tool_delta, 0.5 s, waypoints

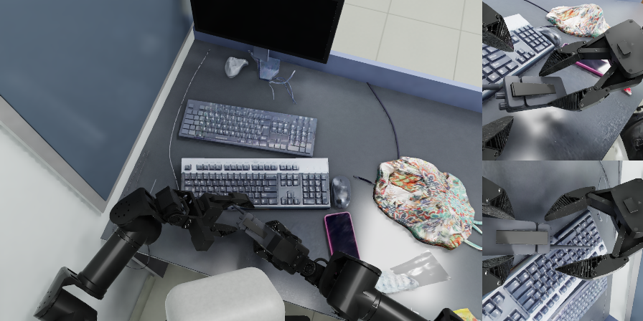R 42 1171 292, -51 64 58, 60 -23 77, 51. L -1 1155 331, 76 65 3, -54 66 -52, 88. Camera 1243, -1 91 41, 100 1 0

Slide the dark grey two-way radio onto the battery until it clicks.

R505521492530500526459 L516497505526500532501
